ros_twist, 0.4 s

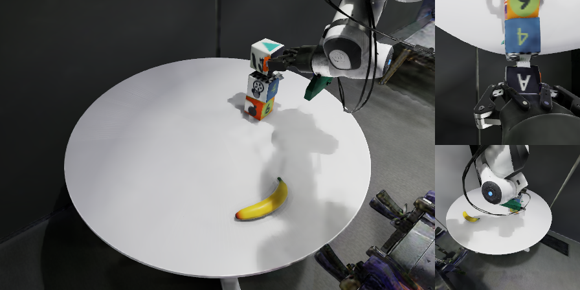R 767 -197 218, 93 14 -33, -14 99 3, 67. Camera 215 473 679, 55 -45 -70, -64 -77 1

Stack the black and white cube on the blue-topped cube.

twist: {linear: {x: 0.000, y: 0.001, z: -0.012}, angular: {x: 0.00, y: 0.00, z: 0.00}}
gripper: {position: 0.027}
